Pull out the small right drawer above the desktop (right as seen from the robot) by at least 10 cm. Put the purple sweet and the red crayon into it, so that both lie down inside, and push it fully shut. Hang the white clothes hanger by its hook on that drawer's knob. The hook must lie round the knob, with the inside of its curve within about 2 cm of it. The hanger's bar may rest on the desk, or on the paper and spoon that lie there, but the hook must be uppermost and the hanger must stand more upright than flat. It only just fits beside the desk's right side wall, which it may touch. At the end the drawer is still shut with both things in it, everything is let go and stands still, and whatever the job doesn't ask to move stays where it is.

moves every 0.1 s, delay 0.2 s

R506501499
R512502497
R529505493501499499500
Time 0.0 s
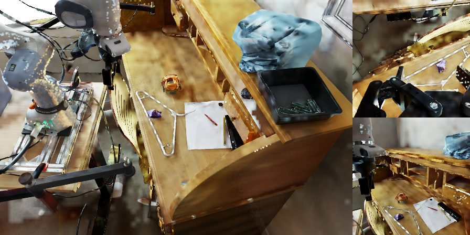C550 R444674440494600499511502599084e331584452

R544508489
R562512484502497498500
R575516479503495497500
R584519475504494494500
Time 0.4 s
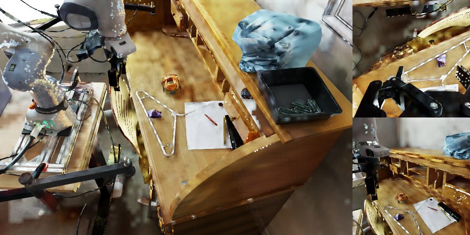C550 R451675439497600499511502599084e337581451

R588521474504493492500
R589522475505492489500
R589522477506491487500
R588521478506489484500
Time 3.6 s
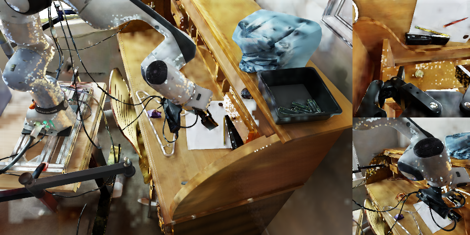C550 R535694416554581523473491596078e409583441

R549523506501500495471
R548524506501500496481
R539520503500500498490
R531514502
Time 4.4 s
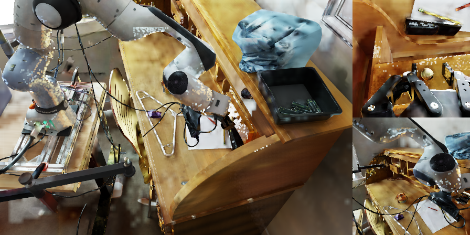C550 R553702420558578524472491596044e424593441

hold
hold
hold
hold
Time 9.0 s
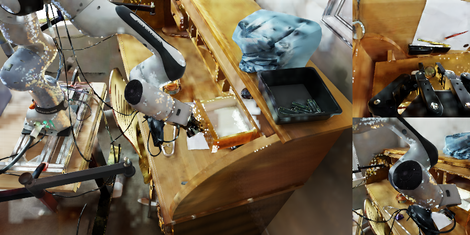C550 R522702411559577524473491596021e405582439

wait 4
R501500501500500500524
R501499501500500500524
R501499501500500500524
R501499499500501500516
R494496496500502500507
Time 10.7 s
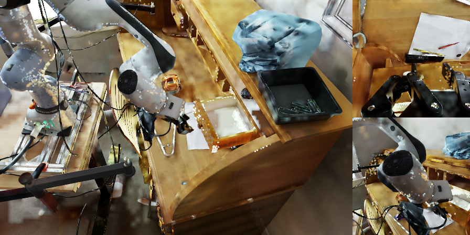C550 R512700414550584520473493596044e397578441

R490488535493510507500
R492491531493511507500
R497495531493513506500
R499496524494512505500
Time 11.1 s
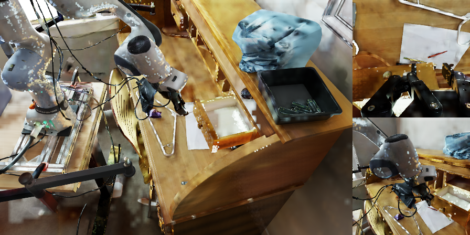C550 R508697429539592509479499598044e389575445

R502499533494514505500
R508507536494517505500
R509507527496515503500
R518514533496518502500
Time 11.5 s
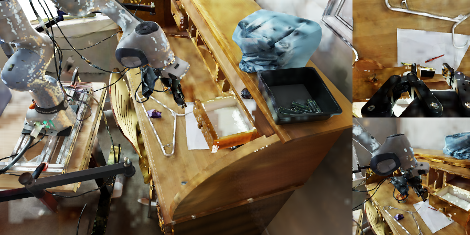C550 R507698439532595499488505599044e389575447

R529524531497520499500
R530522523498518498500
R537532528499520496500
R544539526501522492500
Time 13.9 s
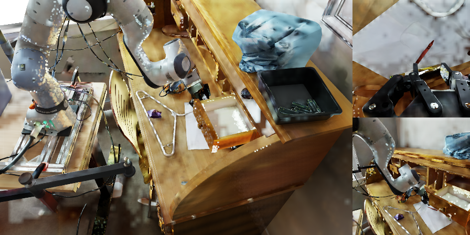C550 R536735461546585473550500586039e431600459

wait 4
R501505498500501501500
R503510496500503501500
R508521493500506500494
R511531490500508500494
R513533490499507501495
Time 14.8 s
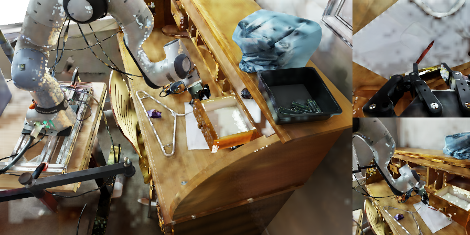C550 R536736460546585473551500586039e432601459

R513532492499505501500
R511524494499503500500
R509517495
R507511497
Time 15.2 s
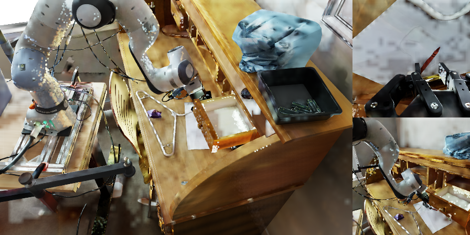C550 R539744458544585471555500583033e436607460

R505507498
R504505500
R502503500
R502503500
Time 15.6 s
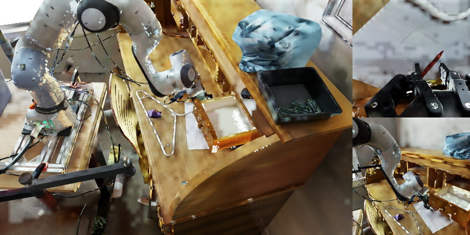C550 R540747457544585470556500583033e438610461

R501502500
R501502500
R500502500
hold
hold
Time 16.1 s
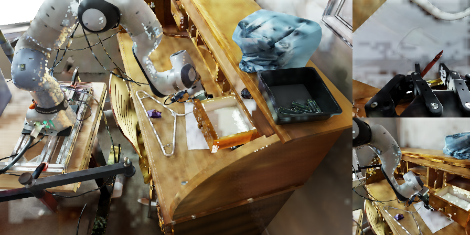C550 R541747457544584470556500583033e438611461

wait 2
R500502500
R500503500
R500503500500501501466
R500503500500501501466
R499503500500500501469
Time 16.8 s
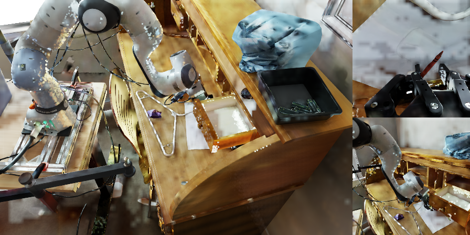C550 R541748457544584470556500583032e438611461

R498504501500500501478
R498504501500500501488
R498504501500500501493
R498504501500500501493
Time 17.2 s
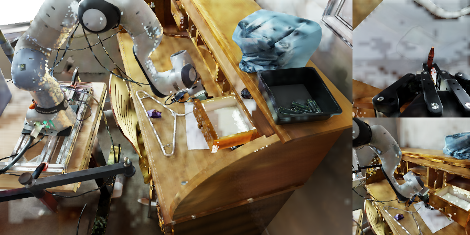C550 R541747456544584470556500583007e438611461

R498504501500500501493
R498504501
R498504501
R498504501
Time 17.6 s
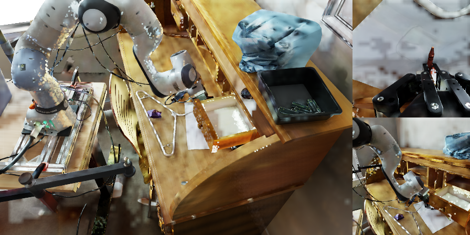C550 R541747456544584470557500582007e439611461

R498504501
R495496502
R493489504
R487473508
R482458511
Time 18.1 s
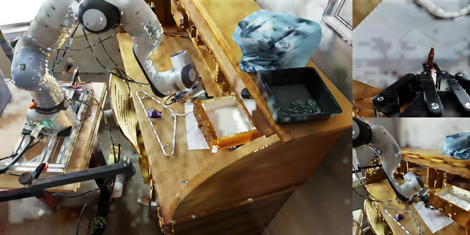C550 R541747456544584470557500582007e438611461

R480453511
R480451506
R482460500
R484470496
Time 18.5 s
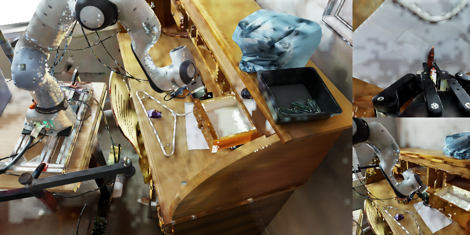C550 R540743460544585471556499583007e436608461

R486478495
R489482495
R491483495
R493483496
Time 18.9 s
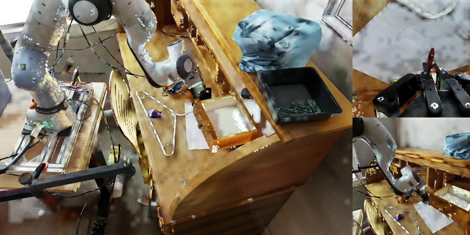C550 R538739461544585471556500583007e433603461

R496484498
R498489499
R500495500
hold
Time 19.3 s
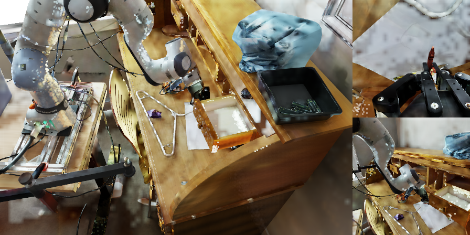C550 R536735460544585470556501583007e431600460

R502503500
R503504500
R503503500
R503503500
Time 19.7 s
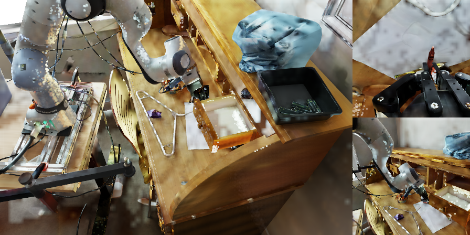C550 R535733460544585470557501582007e429599460

R503503500
R503503500
R503503501
R504502501
R504501501
R505501501
R504500501
R503500500
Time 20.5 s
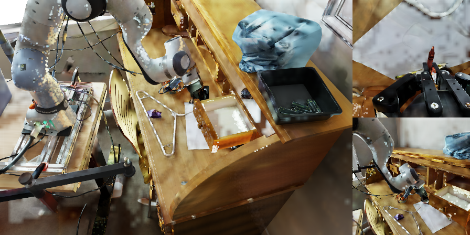C550 R535734460543585469557501582007e430599460

hold
hold
hold
hold
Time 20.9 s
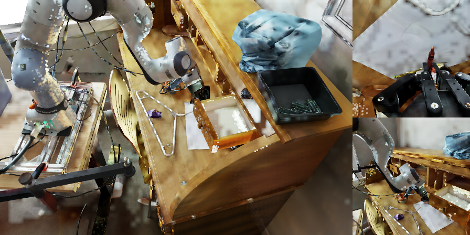C550 R536734460544585469557501582007e430600460

hold
R498494501
R497488501501498500493
R494469500501494501493
R491451499502491502493
R485429495502488502493
R478414492503485502493
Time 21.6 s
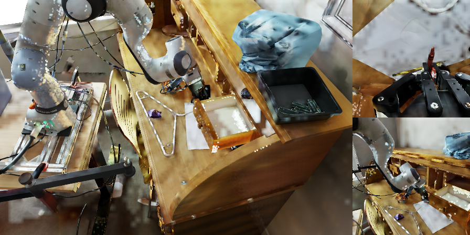C550 R537732460544585471554501584007e429598458

R472405487503484502493
R468403483503483502493
R468408477502483501493
R470414472502483500493
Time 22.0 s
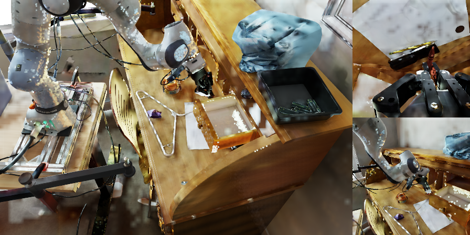C550 R538709458547586480541499591007e417588452

R476431463503485499493
R483444456503487497493
R493467445503490495493
R502485438504493493493
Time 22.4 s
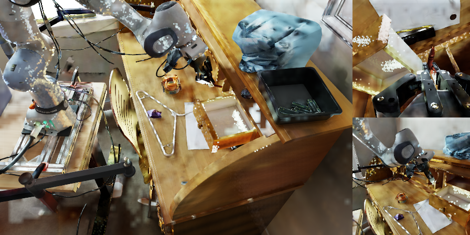C550 R535683449550586491526495596007e401579447

R511503434503494493493
R518513433501494494493
R526525442497491498493
R535531452494488502493
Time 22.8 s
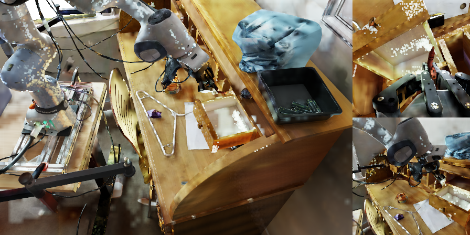C550 R536677429555583499518489598007e398578444

R537536469493487505493
R536540482493487507493
R531539492495490506493
R525536495496494505493
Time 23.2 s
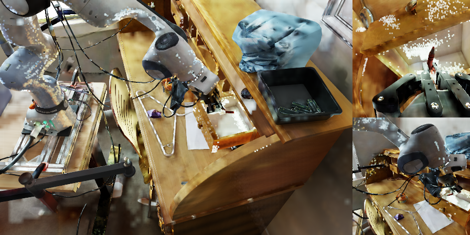C550 R543686414554584500507495600007e408583439

R520533496497497503493
R517531497498498502493
R514524497
R513519498
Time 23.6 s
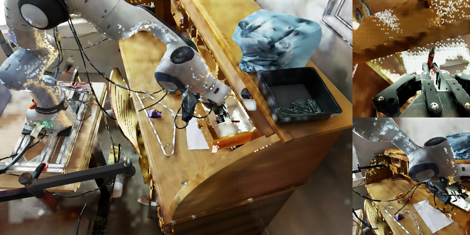C550 R549697413551586501501498600007e418589436

R510510499
R507504499
R505500500498500500514
R503498500498500500513
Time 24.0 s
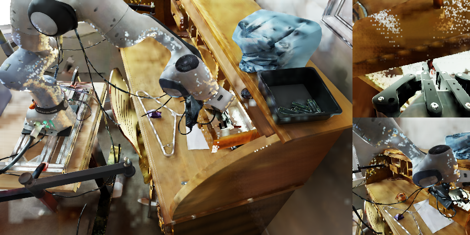C550 R552703412550587501500498600007e422593435

R502498500498500500513
R502499500498500500505
hold
hold
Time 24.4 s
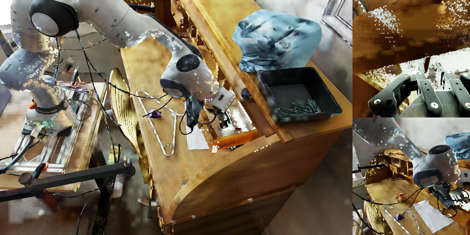C550 R553703413550587501500499600020e423593435

hold
hold
hold
hold
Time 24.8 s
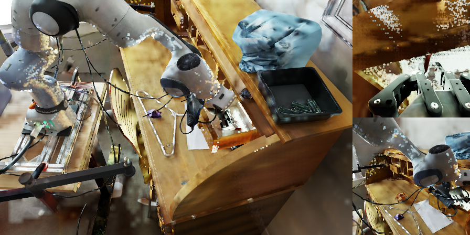C550 R553703413550587500500500600020e423593435

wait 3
R497494500
R495487500
R489470500
R481453501
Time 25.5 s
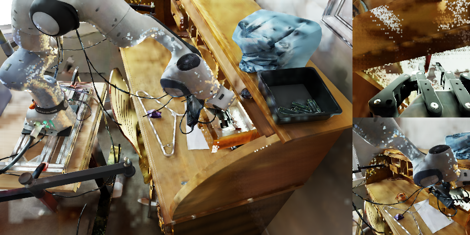C550 R553703412550587500500500600020e422593435

R465442502
R449439503499499503500
R424452507498499505509
R405466510497499506509
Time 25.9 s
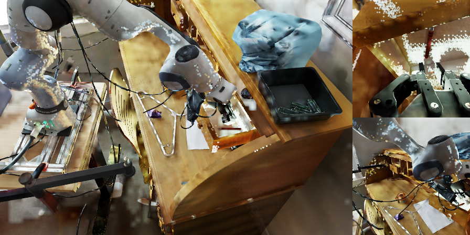C550 R553692411552585499501501600020e417589437

R393488520497498509515
R388503529497497511507
R392519541498496513513
R399529548500496514506
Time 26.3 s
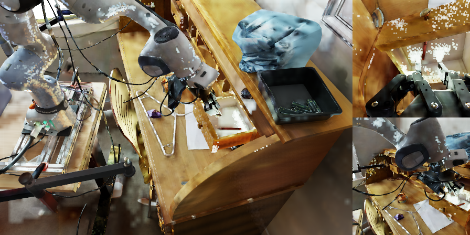C550 R534682413549587497500504600033e401580441

R410539554501496515512
R419544557502495516506
R428549559502495517512
R436551559502495517507
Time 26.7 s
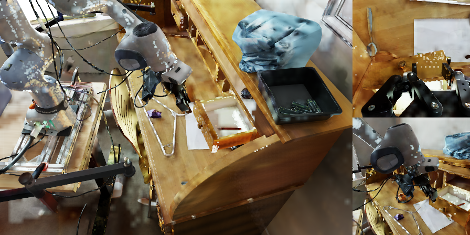C550 R510691426537593498495504600045e387575446

R443553558503495517510
R448555558503495517500
R455556555504495517508
R461556553504496516500
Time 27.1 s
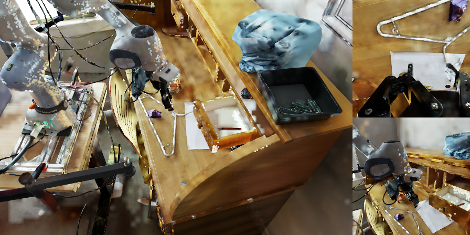C550 R493707444521598502490500599057e387575448

R469549546504497514506
R474543540503497513500
R483530529503498509500
R490520521502499506500
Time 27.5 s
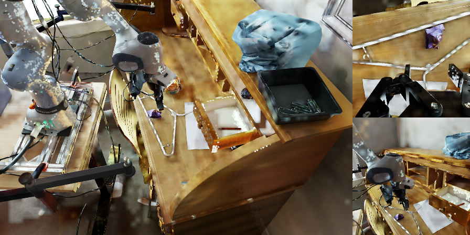C550 R482723459506600506486495599065e395577449

R496509512502499504500
R499502507
R500498505
R499497504
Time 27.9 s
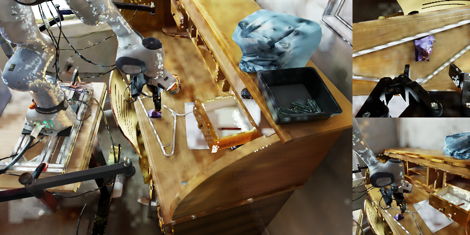C550 R479731464500600508485492599065e402579449

R497497504
R496497504
R496497504
R497497502
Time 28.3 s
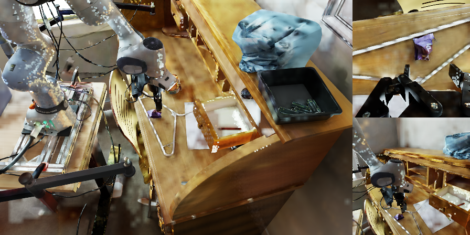C550 R479731465500600508485492599065e403580449

R498497500
R499497499
R499497499
R499498499
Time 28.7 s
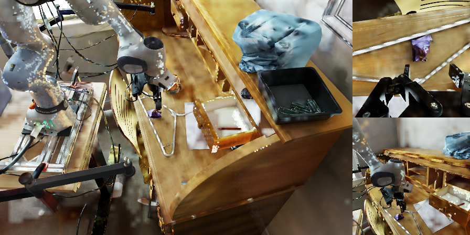C550 R479731466498600508485491598065e402580449

R499498500
R499498500
hold
hold
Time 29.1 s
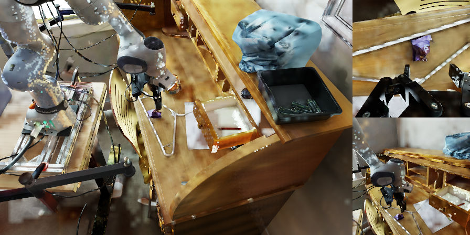C550 R479730466498600509485491598065e402580449

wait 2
R498501499
R498501499
R497506499498499499500
R496511498496499499500
R495522496493497498500
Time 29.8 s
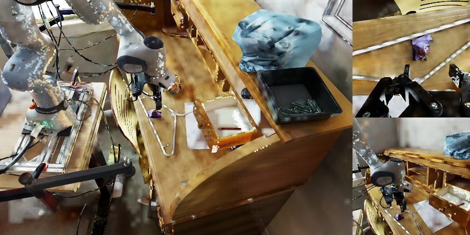C550 R478730466498600509485491598065e402579449

R496532495491495497500
R498538497493496497500
R501541500495498498500
R504540501
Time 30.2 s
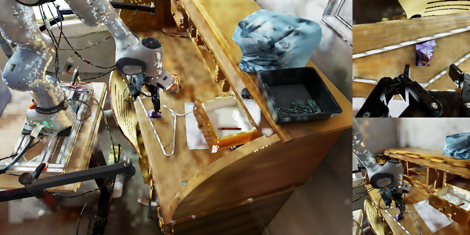C550 R476734464499600503481497598065e404580449

R506538501
R508532501
R510527501
R511519501
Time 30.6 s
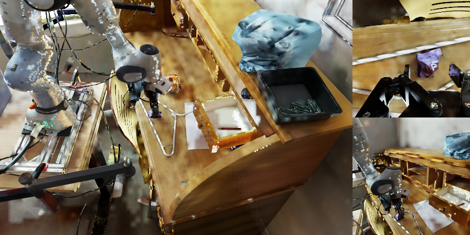C550 R474743464499600501479499598065e411584450

R511514501
R510510501
R510509501
R509508501
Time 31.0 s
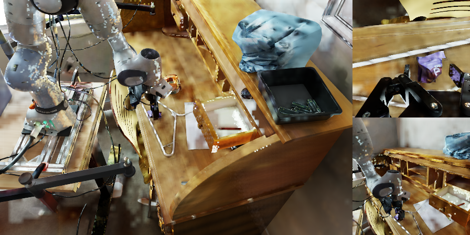C550 R474746464498600501480499598065e415586450

R509508501
R507508501
R504507501
R502504501
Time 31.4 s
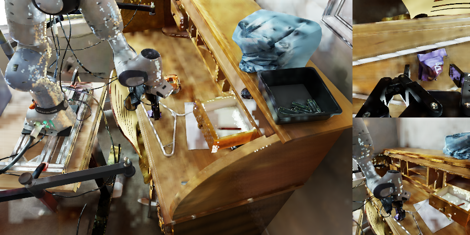C550 R476747464500600500480500598065e416587450

hold
hold
R500498499
R499498499
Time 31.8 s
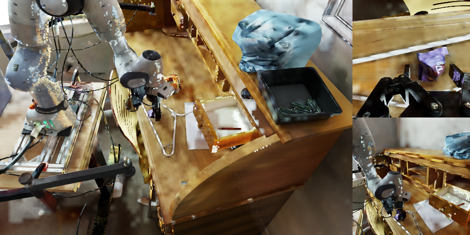C550 R477749464500600500480500598065e418588450

R499498499
R499498500
R499498500
R499498500
R499498500
R499498500
R499498500500500500460
R499498500500500500460
R499498500500500500460
R499498500500500500460
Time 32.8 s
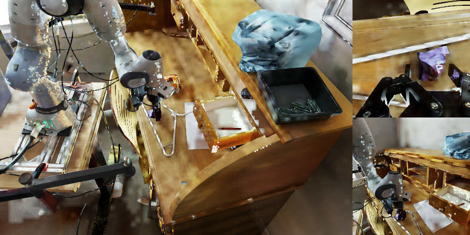C550 R477749464500600500480500598059e418588450

R498499500500500500460
R497500500500500500463
R497500500500500500463
R497500500500500500463
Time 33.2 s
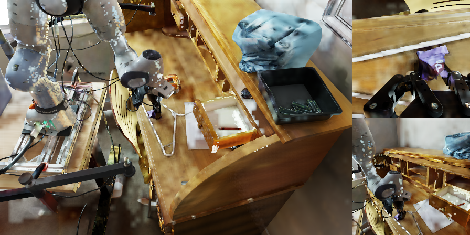C550 R477748464500600500480500598037e418588450

hold
hold
hold
hold
